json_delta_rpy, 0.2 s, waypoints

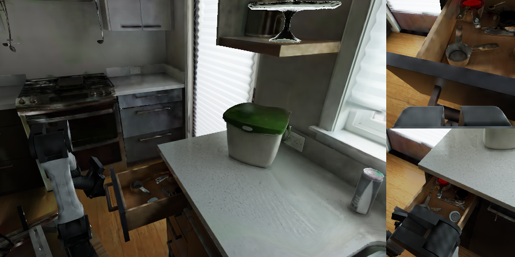R 169 256 -103, 78 4 -62, -1 -100 -8, 0. Camera -56 -581 603, 61 66 -44, 74 -67 1

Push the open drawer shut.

{"arm": {"position": {"x": 50.9, "y": -38.6, "z": -9.3}, "rotation": {"roll": -5.5, "pitch": -3.3, "yaw": -2.1}}}
